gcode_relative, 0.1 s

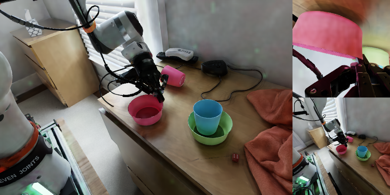R 400 -1 56, -25 -85 -46, 96 -18 -21, 3. Camera 124 -398 450, 38 69 -62, 79 -59 -16

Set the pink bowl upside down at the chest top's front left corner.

G91 G1 X-0.2 Y0.5 Z15.6 A2.4 B-0.5 C-0.5 S0.0
